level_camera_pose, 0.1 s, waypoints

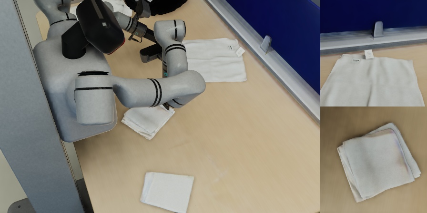R 37 931 858, 1 100 0, 83 0 56, 20. L 43 939 1216, 82 56 10, 14 -2 -99, 64. Camera 1082, 0 74 67, 100 0 0
R509733465501600500583500556020 L511735554582556510514498401064

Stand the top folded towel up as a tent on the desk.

R499740467500600500576500565020
